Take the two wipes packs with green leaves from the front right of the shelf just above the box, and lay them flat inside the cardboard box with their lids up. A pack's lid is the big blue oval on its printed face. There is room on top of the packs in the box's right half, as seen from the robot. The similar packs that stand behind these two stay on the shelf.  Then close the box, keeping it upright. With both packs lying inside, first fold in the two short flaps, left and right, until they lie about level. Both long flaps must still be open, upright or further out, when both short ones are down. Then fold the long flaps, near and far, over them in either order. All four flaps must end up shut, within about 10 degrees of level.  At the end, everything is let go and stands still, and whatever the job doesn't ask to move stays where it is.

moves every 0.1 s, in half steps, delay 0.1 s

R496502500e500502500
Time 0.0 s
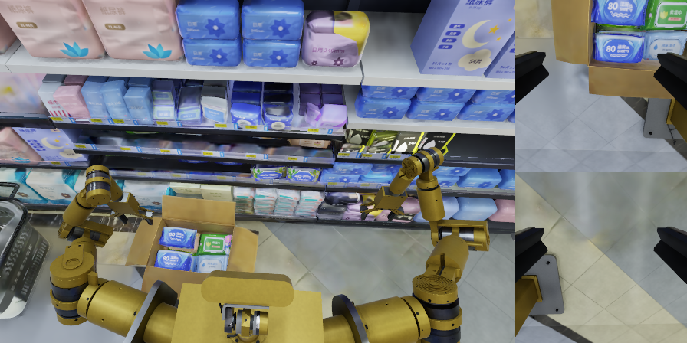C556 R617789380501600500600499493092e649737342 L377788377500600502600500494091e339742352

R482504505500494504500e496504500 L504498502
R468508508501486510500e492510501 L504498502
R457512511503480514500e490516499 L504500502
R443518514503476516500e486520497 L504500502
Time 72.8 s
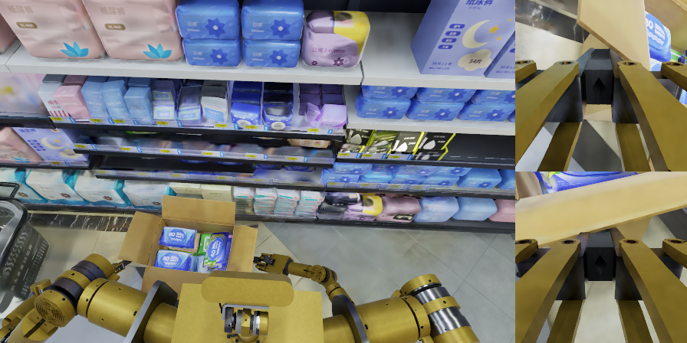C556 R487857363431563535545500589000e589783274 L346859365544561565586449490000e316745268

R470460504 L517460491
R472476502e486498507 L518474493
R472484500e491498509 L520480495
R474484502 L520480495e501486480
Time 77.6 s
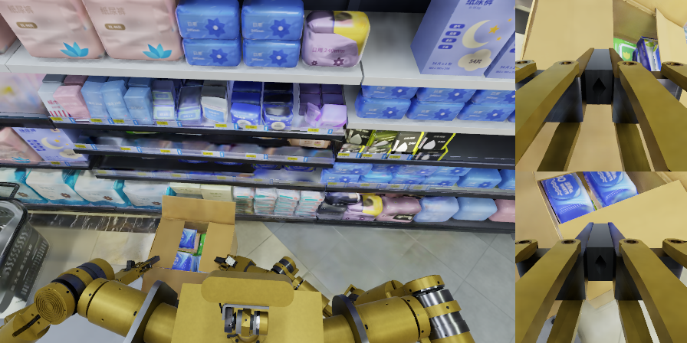C556 R451842357437567540554501584000e570776284 L381843359542565563588453490000e312734263

L498502496
hold
hold
R504502494502498500500 L505498512498502496500
R507504486502496500500 L507494522496504492500
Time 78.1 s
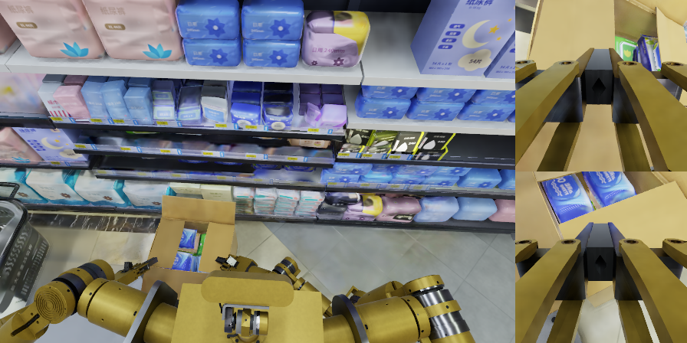C556 R453842356437567540554500584000e572777283 L381843358543566562587452490000e310731264

R509506483500494498500 L506492530496504494500
R509506485500494498500e527510520 L508494530496504494500
R509504487502494500500e529510522 L510494529496504492500
R511504489504494498500 L506494532498504492500
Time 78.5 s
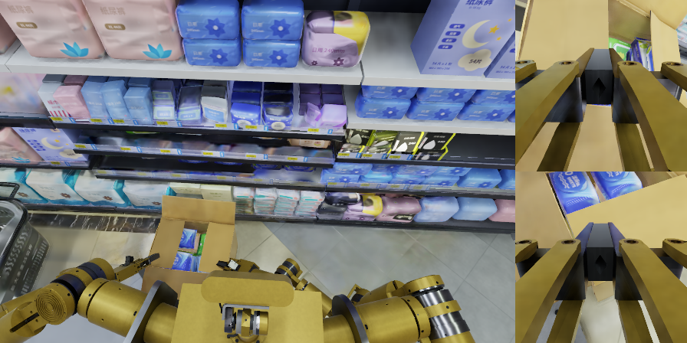C556 R454843352436567537550500587000e576779284 L383841364548565558584447490000e307730273

R511506485502494498500 L506492532498504494500
R507504486500494500500e523506515 L506492530496502494500
R509506487502494500500 L508492530496502492500
R509506489504494498500 L508494530498504492500
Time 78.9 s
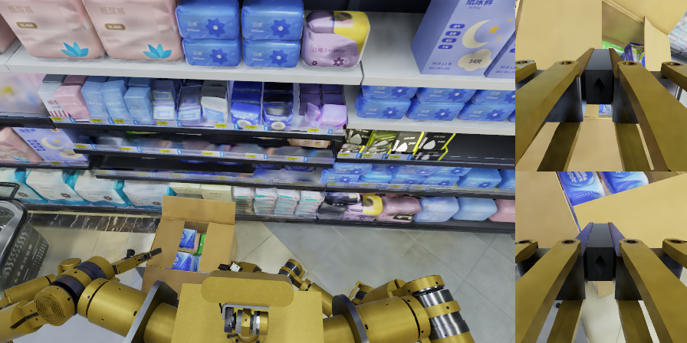C556 R456844349435567535546499589000e580780286 L385840369553564555581442490000e305729282

R509506485502494498500 L508494532498504494500
R507504484500494500500 L506492532496502494500
R509506485500494500500 L508492532496504494500
R511506485502494500500 L508492532498504494500e502504524
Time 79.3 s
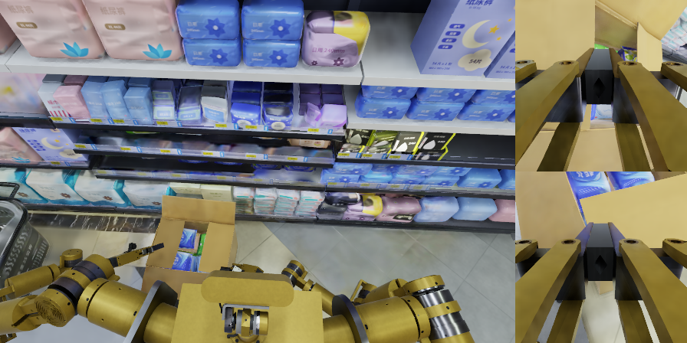C556 R457845346434567533543498590000e583781287 L386839374557564552578438491000e304728289

R509504487502494498500 L506492532498504494500e503508518
R509506485500494498500e519502517 L510492529498504494500
R507504486500494500500e521502517 L508492530
R511504489504494500500 L508490532498502498500
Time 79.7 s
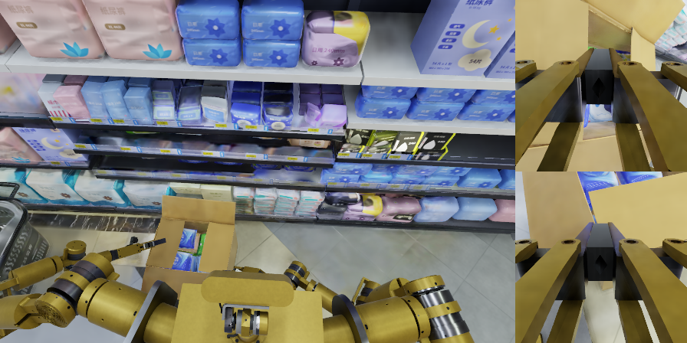C556 R459846342433567530538498592000e587781289 L388838380561562549575434491000e304729296

R509506487502494500500 L510490529496504498500
R509506485500494498500 L508488532498504498500
R509506485502494498500 L506488532498502498500
R507504486 L508490532498502498500
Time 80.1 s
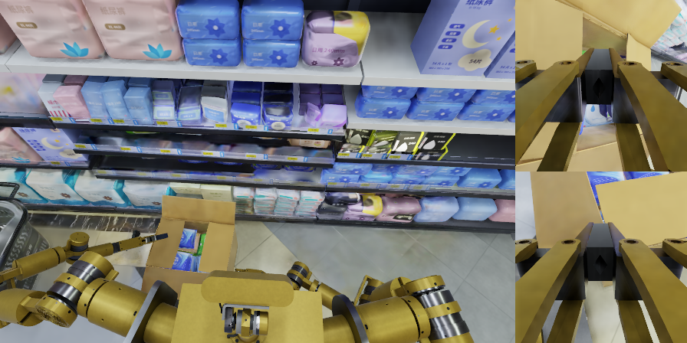C556 R461847340432567528535497594000e590782290 L390837385563563546574433492000e304728302

R509506485500494500500 L508490532498504498500
R509506483500494500500 L508490532
R511506489502494498500 L506488534498502502500
R509504485502494498500 L508488532
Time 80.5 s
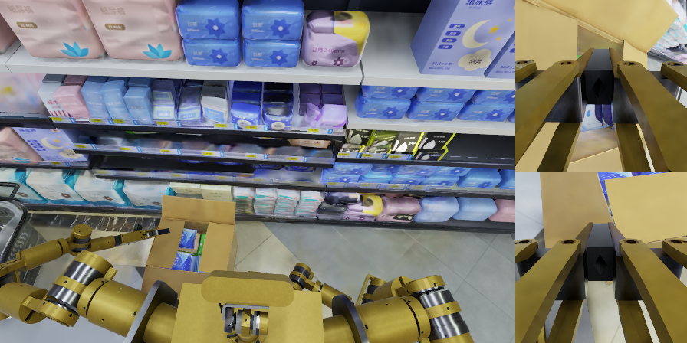C556 R462848336431567525531496595000e594782291 L392836390564564543573432493000e305726310

R509504485502494500500 L506484536498504504500
R507504486502494500500 L508488532498504504500
R509508485500494498500 L508484536500504504500
R509504485500494498500 L510486531498502504500
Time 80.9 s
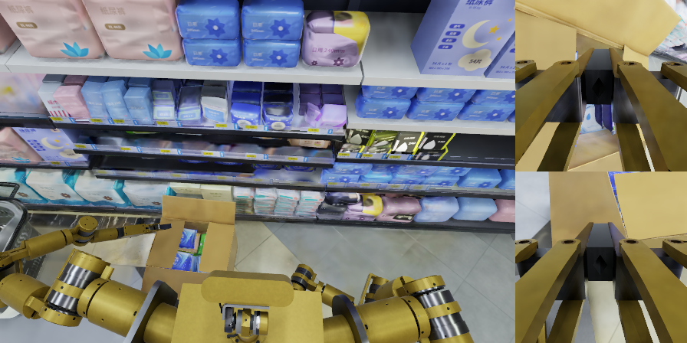C556 R464849332430568523527495596000e596782292 L393834396563567540574433494000e307723317

R509504487502494500500 L508484534500502504500
R507504486502494500500 L508482536500504504500
R507508488 L508486534498504506500
R507508490502496500500 L510482535501504508500
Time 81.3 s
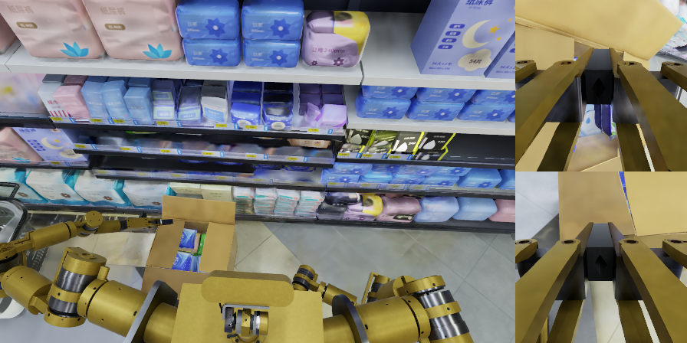C556 R465850330430568521523494597000e598782293 L394833400561569537576436494000e308721323

R507508488502494500500 L510480535501504508500
R507510488500494498500 L510482533501504508500
R505510490500496498500 L510482533501504508500
R505508492502496500500 L510484531501504508500
